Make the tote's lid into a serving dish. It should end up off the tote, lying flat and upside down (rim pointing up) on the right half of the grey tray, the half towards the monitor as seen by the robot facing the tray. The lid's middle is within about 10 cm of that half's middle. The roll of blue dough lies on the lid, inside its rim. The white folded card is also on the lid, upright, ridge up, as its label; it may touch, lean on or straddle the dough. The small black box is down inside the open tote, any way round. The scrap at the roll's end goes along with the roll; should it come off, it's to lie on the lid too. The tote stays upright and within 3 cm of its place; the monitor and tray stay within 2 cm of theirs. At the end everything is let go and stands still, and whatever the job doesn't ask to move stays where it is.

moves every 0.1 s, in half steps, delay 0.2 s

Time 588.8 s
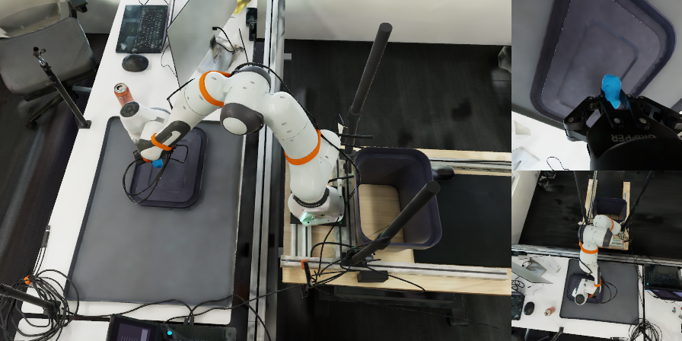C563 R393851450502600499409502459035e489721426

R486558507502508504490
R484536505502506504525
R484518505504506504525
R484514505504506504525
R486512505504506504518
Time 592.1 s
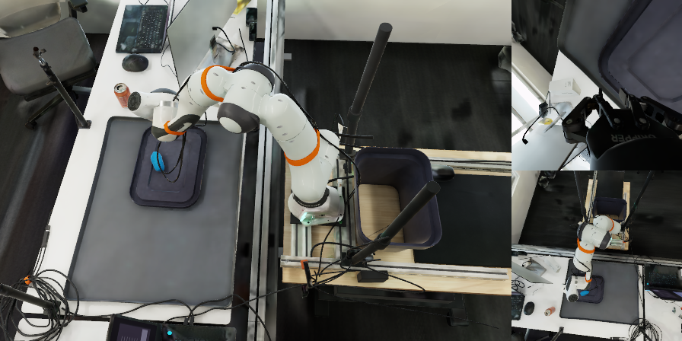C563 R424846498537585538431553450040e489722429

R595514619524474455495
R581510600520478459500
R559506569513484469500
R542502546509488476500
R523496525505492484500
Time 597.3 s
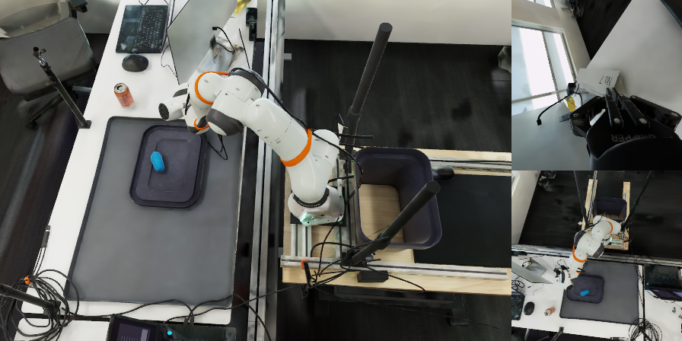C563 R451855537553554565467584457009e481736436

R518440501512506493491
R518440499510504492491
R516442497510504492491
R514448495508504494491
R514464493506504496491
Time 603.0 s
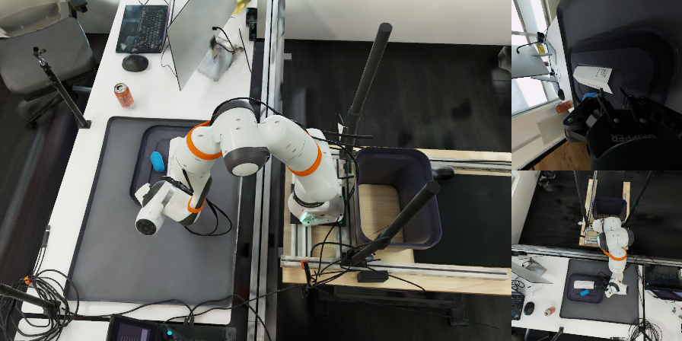C563 R409851423502566575494575434038e486720395

R528478491498502492500
R528490493498502492500
R528496495498502490500
R526496495498502492500
R524496495498502492500
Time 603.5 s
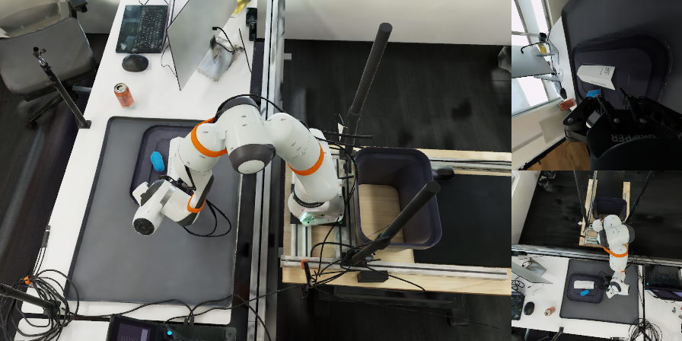C563 R409847422502567575494575434038e489717395

R520494495498502494500
R514494497
R508496498
hold
hold
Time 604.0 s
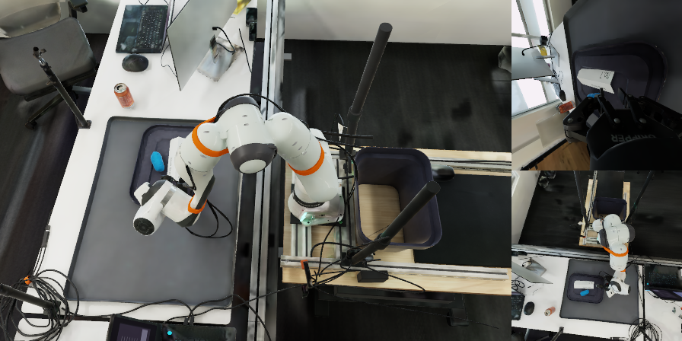C563 R412846421505567574495574433038e490716395

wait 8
R503482482496496498500
R508460466490492498500
R517424437482486495500
R528392415474482495500
R541362398468478495504
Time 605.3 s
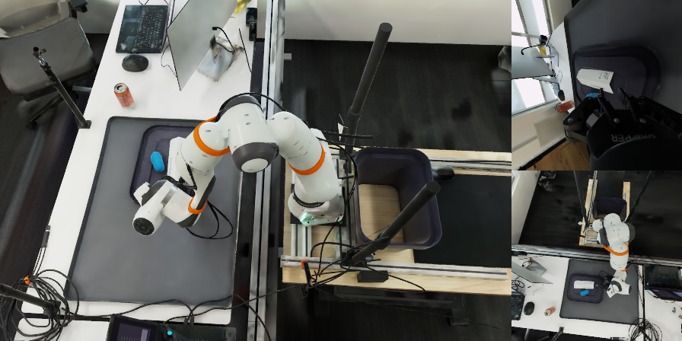C563 R413843417505569572498572431038e495713395

R549346390466476494500
R553340390464474494505
R555340392464472492500
R555344394466472492500
R555348394466472492500
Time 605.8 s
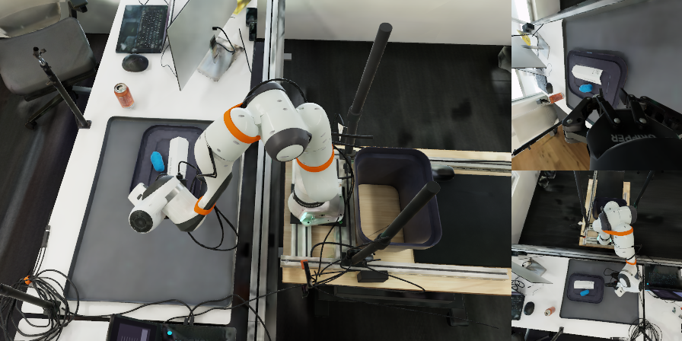C563 R418817395499583555512555417044e514701396

R553352392466472492500
R549352390466472492500
R547352390466472492506
R543352388466472492506
R547354390468472493506
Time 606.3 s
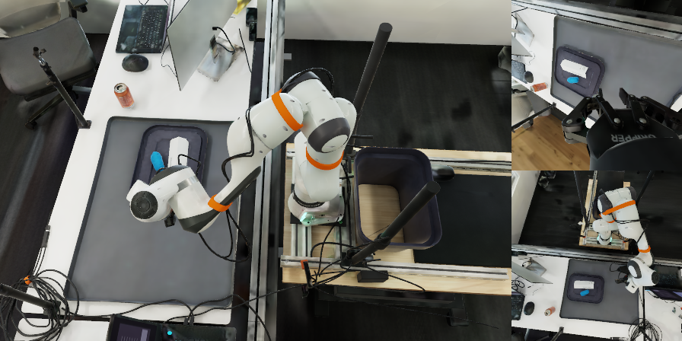C563 R428789373496594534529534410046e536695398

R549358392470470493500
R559364397472468493500
R565368399474466495500
R575374403476464495500
R581378406476462497500
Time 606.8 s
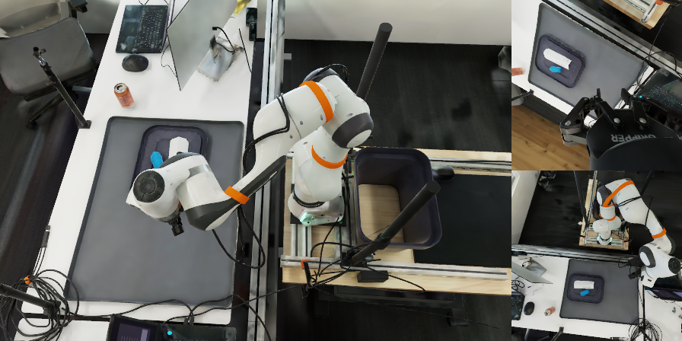C563 R440763351496599513548514413052e548694401

R590384410478460497500
R598386415480458499500
R608392419482456501500
R616396421484454501500
R626402426486452503500
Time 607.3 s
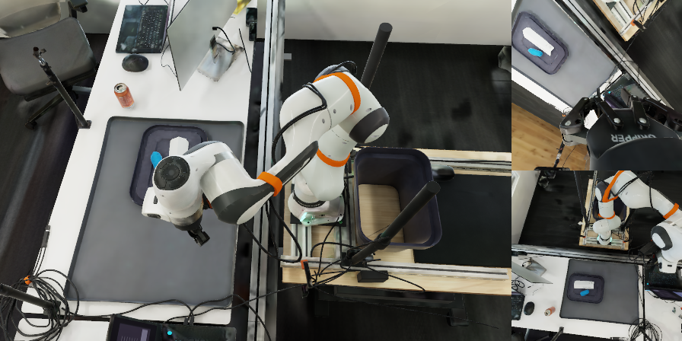C563 R459742333497600498569501428052e557695404

R631406430488450505500
R637410432490450508500
R641412435490450508500
R643414435490448508500
R643414435490448508500
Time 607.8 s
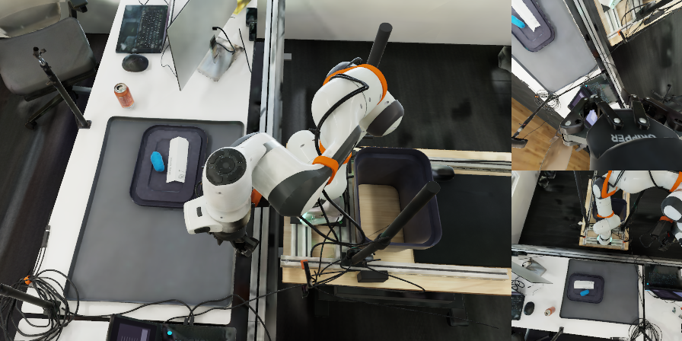C563 R487725318497599488589498454052e565697409

R641414435490448508500
R639414432490448508500
R639412430490448508500
R638412428490448506500
R637414430492448506500
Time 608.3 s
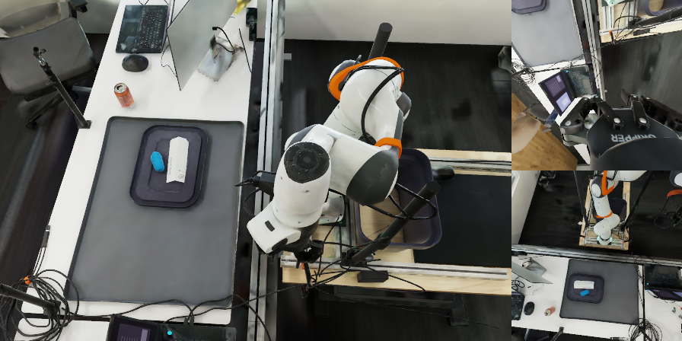C563 R519710306497598480599501488052e569698413

R637416432492446504500
R639422442492446504500
R638428452494444502500
R642438469494444502500
R645444481496442502500
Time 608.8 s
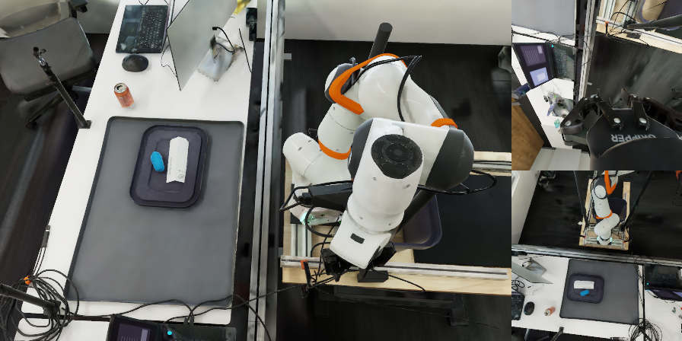C563 R550697297500597474597506523052e567698411

R648454499496442502500
R650460513498442502500
R653472531498440502500
R654478543500440502500
R654486555500440502500
